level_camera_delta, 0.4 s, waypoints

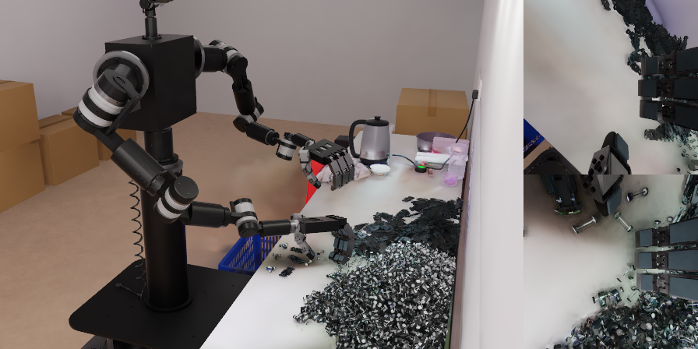R 199 891 1653, 1 99 -17, -95 6 30, 49, tips -109 -62 134, -113 -116 134, -89 -137 135, -66 -156 128. L 248 781 2007, 12 99 7, 93 -9 -36, 46, tips -109 63 133, -110 115 134, -86 134 134, -64 154 126. Camera 907, 0 34 94, 100 0 0

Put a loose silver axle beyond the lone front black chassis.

R500505501499500500499t500501501i500501498m500500500r500501500 L500500500500500500499t500500500i500500500m500500500r500500500
